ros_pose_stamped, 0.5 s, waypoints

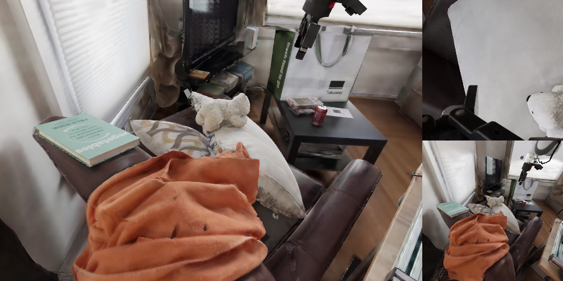R 544 -40 576, 18 -1 -98, -56 82 -11, 89. Camera 186 687 784, 56 -58 -59, -69 -72 6
pose: {position: {x: 0.5437, y: -0.0404, z: 0.5759}, orientation: {x: -0.297, y: 0.951, z: -0.033, w: 0.082}}
gripper: {position: 0.0886}

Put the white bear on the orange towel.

pose: {position: {x: 0.6376, y: 0.0993, z: 0.5611}, orientation: {x: -0.488, y: 0.873, z: -0.001, w: 0.002}}
